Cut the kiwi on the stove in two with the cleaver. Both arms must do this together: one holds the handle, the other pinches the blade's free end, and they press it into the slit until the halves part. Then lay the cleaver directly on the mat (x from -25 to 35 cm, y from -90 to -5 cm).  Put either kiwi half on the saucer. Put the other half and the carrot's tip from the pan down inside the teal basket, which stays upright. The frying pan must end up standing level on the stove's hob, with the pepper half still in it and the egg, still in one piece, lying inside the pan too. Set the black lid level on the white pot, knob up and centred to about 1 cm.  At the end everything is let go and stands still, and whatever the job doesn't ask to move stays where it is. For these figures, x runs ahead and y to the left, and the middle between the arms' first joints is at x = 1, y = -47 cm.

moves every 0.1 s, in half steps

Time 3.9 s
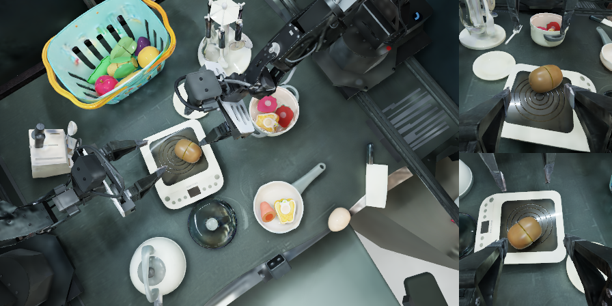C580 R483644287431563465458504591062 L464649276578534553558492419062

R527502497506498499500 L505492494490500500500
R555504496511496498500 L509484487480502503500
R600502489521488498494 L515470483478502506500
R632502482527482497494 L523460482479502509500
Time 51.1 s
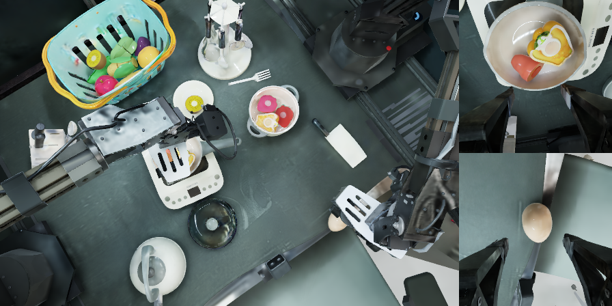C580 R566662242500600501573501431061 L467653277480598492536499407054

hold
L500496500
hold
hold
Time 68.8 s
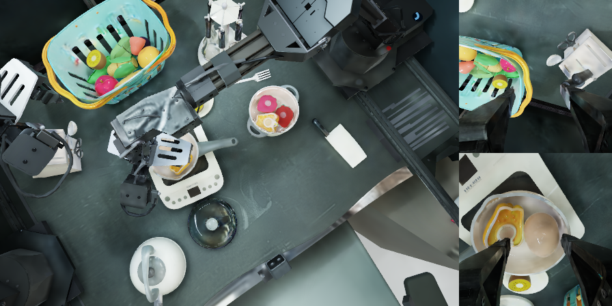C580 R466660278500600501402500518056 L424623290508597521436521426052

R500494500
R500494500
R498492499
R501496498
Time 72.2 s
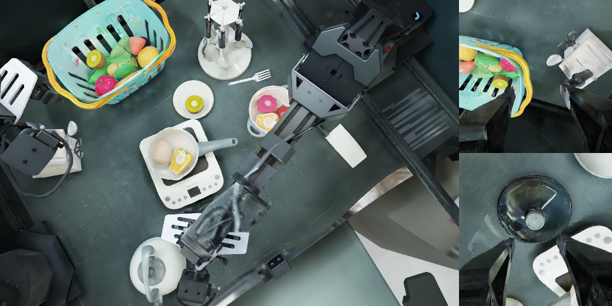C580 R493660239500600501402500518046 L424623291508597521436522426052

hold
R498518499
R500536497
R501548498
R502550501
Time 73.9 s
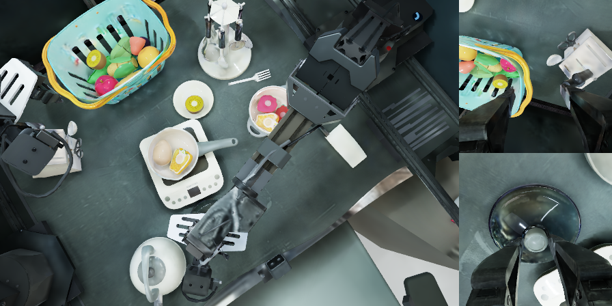C580 R493671238499600501402499518027 L424623291508597521436522426052

R506478499
R511454495
R515440493
R509426487
R502436487493500502490
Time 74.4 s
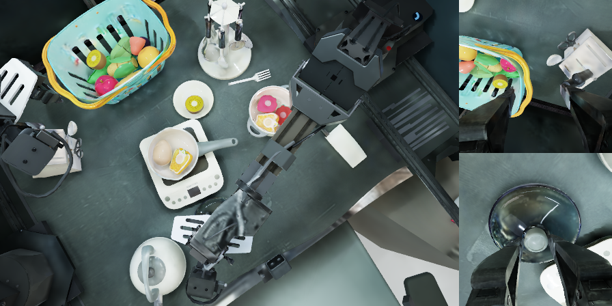C580 R496668239502600504402501518027 L424623291508597521436522426052

R495450489492500504490
R491460491494500505490
R490464493494500505490
R493464492494500505490
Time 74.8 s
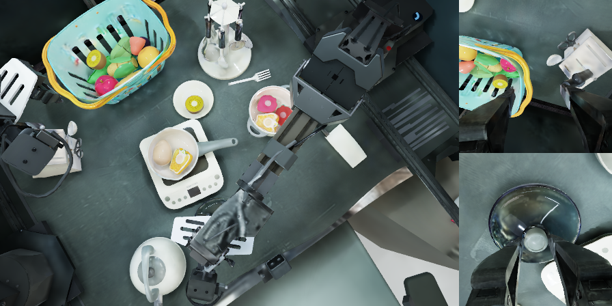C580 R496666238502600503402501518027 L424623291508597521436522426052

R493464492494500505490
R494472495495500504490
R495484496
R497492498
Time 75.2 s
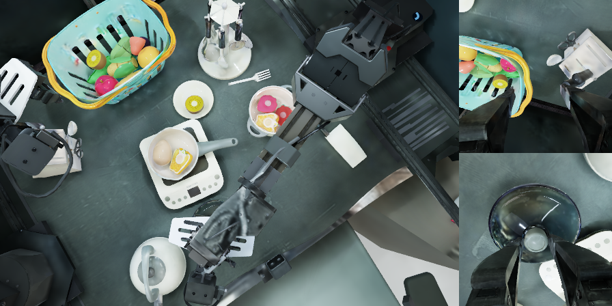C580 R495662237500600501402500518027 L424623291508597521436522426052

hold
hold
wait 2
R507480515500504500490
R513460527
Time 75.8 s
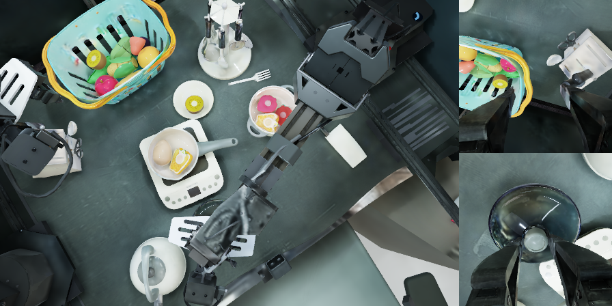C580 R496659238500600500402500518027 L424622291508597521436522426052

R532454568500510500490
R549460605501514498490
R559468630501516498490
R561480641502516497490
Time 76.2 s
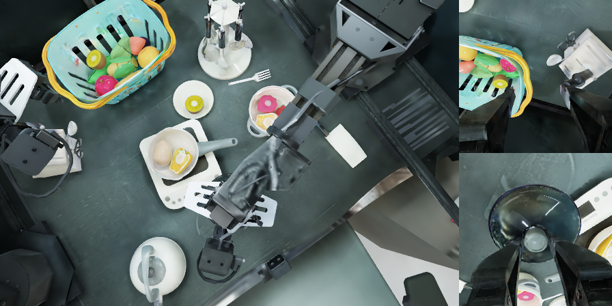C580 R505649254499600499403499524027 L424622291508597521436522426052

R566492644504516498490
R568498644505516496490
R571500643505514496490
R570504645505514496490
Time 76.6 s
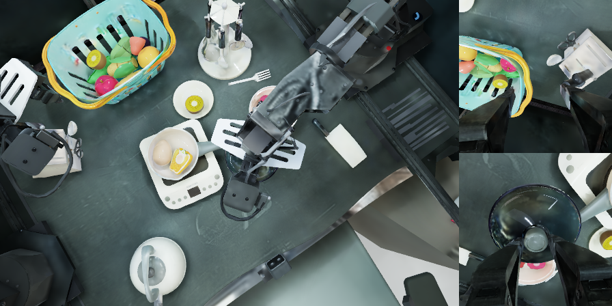C580 R516643278498600498405499532027 L424622291508597521436522426052

R566510640505516496490
R564514636506514495490
R553520610506512495490
R542526585505510494490
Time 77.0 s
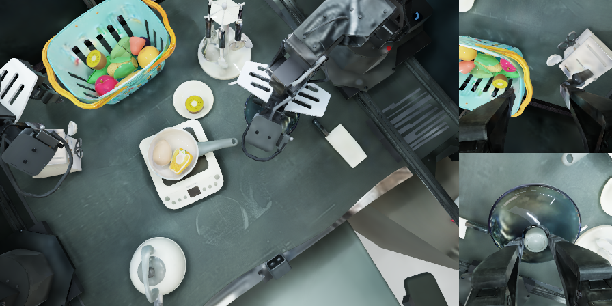C580 R525641299497600498409498540027 L424622291508597521436522426052

R527546552506506492490
R517560527506504492490
R509566514508502493490
R507564510508500493490
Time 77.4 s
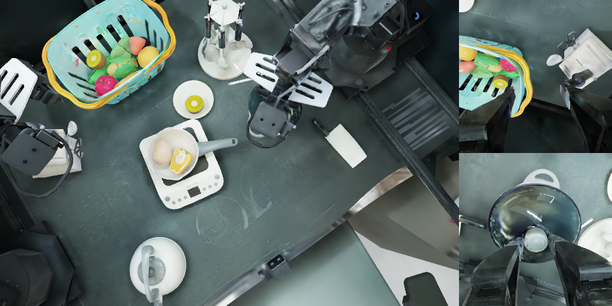C580 R527645303496600497409498542027 L424622291508597521436522426052

R507564510509500491490
R509564509509500491490
R509562509507500490490
R509558509507502490490
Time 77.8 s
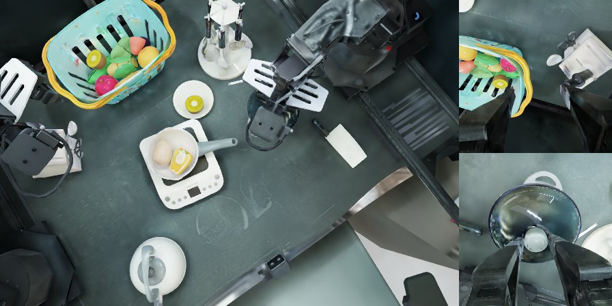C580 R527651302496600497409498542027 L424622291508597521436522426052

R509548511509502491490
R509540511509500491490
R509534511509502491490
R509532511510502490490
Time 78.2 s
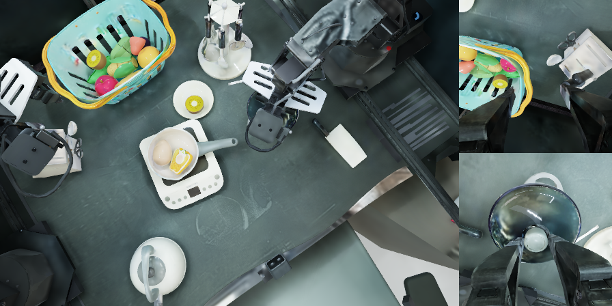C580 R527652302496600497409497542027 L424622291508597521436522426052

R511532513510502490490
R509530511507502490490
R507524510506500492490
R504514505
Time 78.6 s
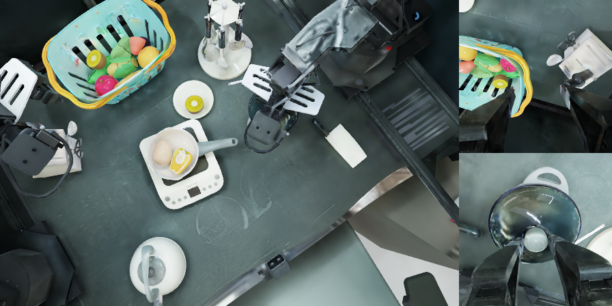C580 R528656304499600500409499542027 L424622291508597521436522426052

R502508504
R502502501
hold
hold
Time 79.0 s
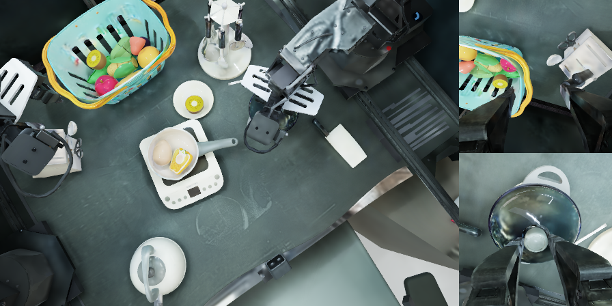C580 R528656304500600500409500542027 L424622291508597521436522426052

hold
hold
R500500500500500500517
R500500500500500500517
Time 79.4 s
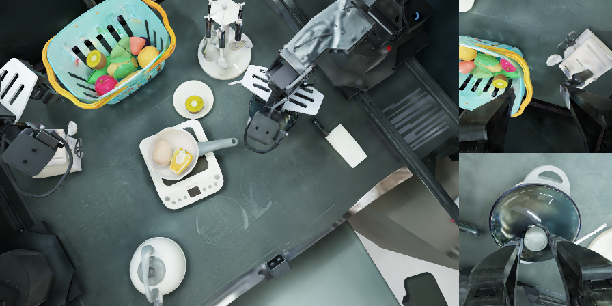C580 R528656304500600500409500542029 L424622291508597521436522426052

R500500500500500500513
hold
hold
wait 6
R504470501499500502500
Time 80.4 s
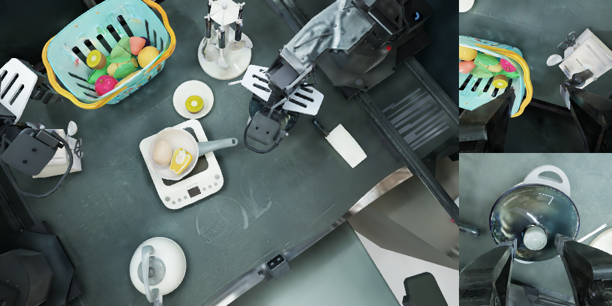C580 R528656304501600501409500542042 L424622291508597521436522426052

R505438504496500505500
R518404513484500518500
R527386520472500532500
R527402520472500532500
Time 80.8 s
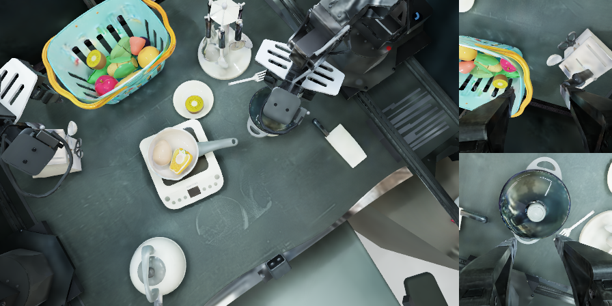C580 R531641307489599491410494543042 L424622291508597521436522426052

R522428514480500525500
R509462504489500515500
R506484499496498505500
R501496498
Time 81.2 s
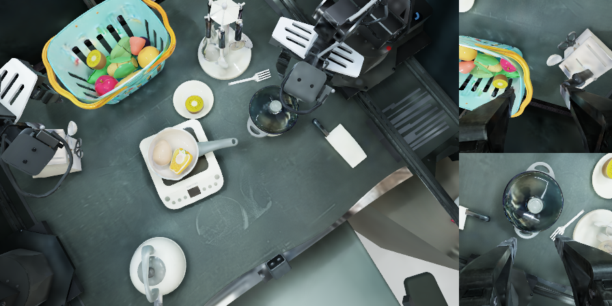C580 R533634308482597485410490543042 L424622291508597521436522426052

hold
R500498497
R500498497
R500498497
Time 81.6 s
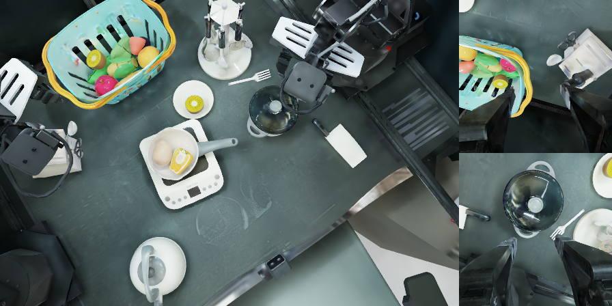C580 R533634308482597485410490543042 L424622291508597521436522426052

hold
R500498497
hold
hold
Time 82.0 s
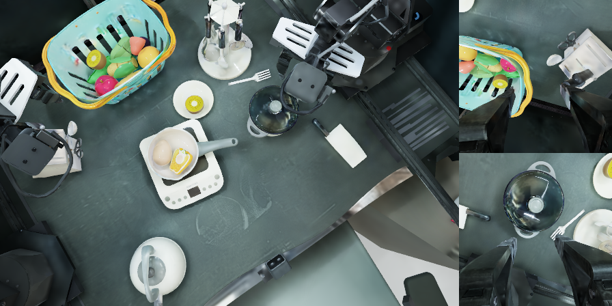C580 R534634308482597485410490543042 L424622291508597521436522426052

hold
hold
hold
hold
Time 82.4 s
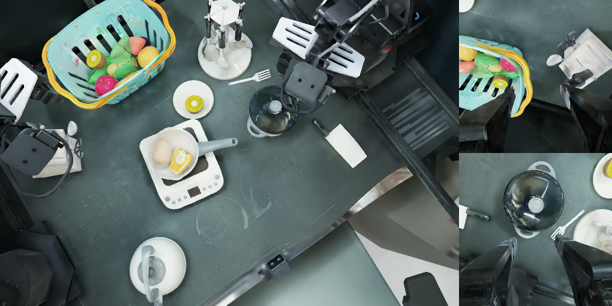C580 R534634308482597485410490543042 L424622291508597521436522426052

done
